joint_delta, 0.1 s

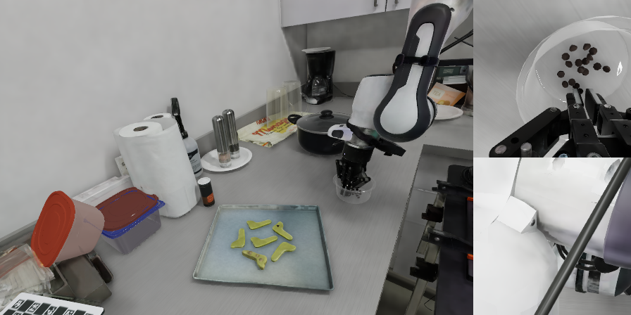R joints -38 30 20 -151 -15 184 -56, 417 -48 19, 12 15 -98, -78 62 0, 12. Camera 251 594 488, 60 -66 -45, -77 -62 -13

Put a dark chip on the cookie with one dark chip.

R501507498505501500501499
